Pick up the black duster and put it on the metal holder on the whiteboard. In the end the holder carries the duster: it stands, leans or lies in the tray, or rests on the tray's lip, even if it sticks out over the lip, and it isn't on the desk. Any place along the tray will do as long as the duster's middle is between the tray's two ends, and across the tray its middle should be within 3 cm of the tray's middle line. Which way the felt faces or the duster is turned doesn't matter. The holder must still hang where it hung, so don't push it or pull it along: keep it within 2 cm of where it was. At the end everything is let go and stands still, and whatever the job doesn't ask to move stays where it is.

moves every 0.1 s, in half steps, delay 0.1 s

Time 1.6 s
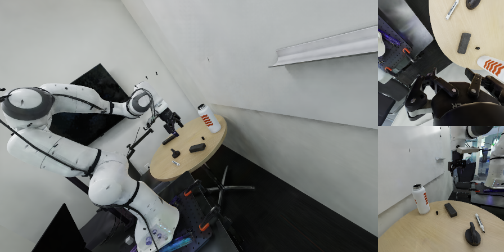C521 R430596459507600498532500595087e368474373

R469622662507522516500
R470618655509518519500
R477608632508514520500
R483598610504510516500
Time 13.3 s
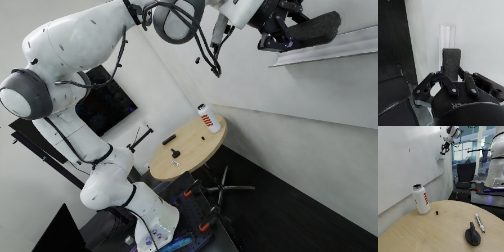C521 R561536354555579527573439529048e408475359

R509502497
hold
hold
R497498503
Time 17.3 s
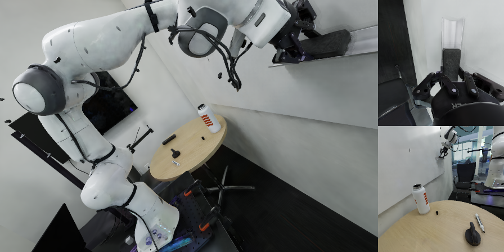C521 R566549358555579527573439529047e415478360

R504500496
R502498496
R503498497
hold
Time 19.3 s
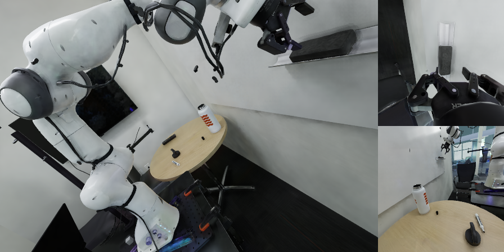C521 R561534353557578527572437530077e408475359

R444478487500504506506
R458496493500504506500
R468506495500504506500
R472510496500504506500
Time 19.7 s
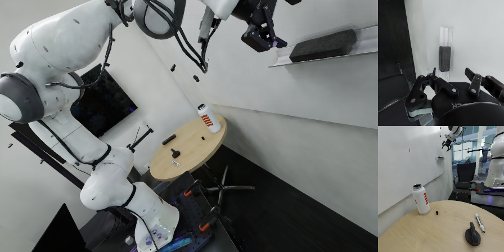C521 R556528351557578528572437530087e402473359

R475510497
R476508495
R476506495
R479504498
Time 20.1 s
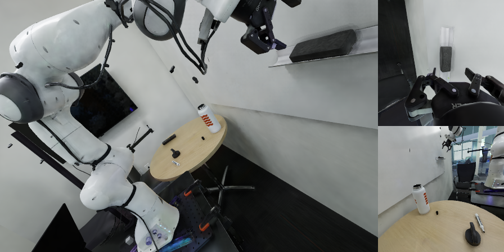C521 R555529351556578527573438529087e402473359

R483502500
R490500501
R496500501
hold
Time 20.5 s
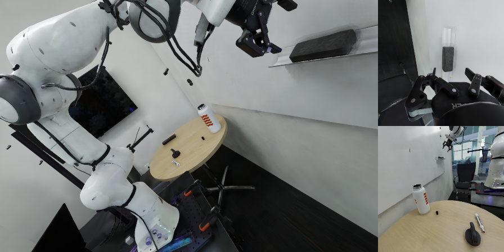C521 R552530350555579527574439528087e399473359

R504500502
R506500503
R504500502
R506500500
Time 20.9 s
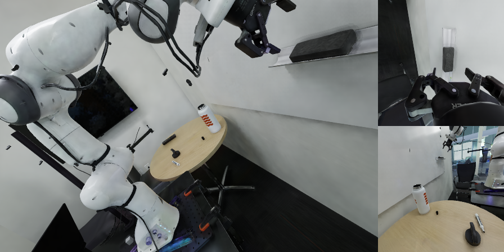C521 R552530351555579527574439528087e399473359

R504500499
R506500497
R504500499
R504500499
R506500500
R506500500
R504500499
R504500499
R504500499
R504498499
R504498499
R504498499
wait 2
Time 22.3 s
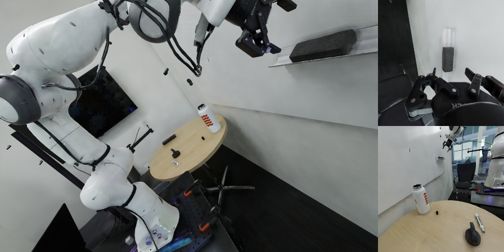C521 R552530351555579527574439528087e400473359

hold
hold
hold
hold
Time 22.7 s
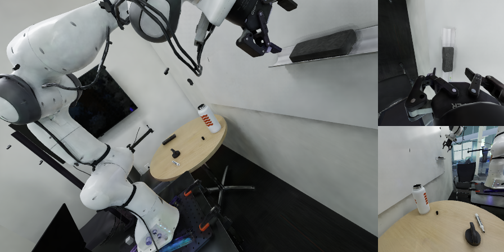C521 R553530351555579527574439528087e400473359

hold
hold
hold
hold
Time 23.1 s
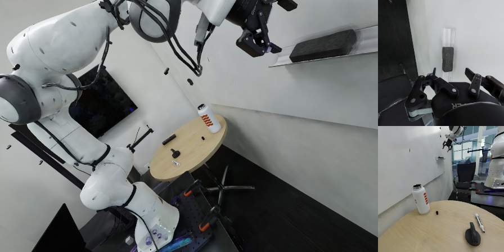C521 R553530351555579527574439528087e400473359

hold
hold
hold
hold
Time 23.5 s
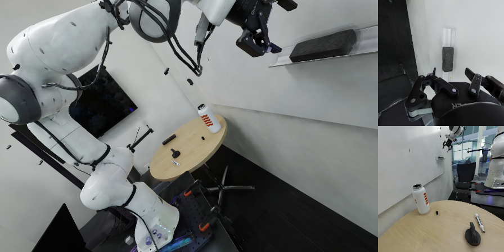C521 R553530351555579527574439528087e400473359

done
